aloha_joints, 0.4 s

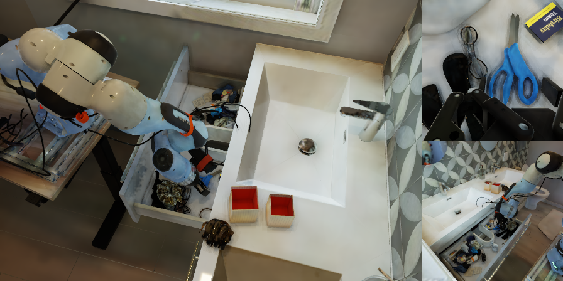R joints -33 54 29 -125 44 181 61, 519 10 -258, 20 36 -91, 86 -50 -1, 80. Camera 790 -544 930, -22 52 -82, 92 39 0
[-0.568, 0.944, 0.505, -2.176, 0.767, 3.157, 1.072, 0.91]

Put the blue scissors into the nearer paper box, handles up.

[-0.573, 0.943, 0.513, -2.187, 0.767, 3.176, 1.069, 0.79]
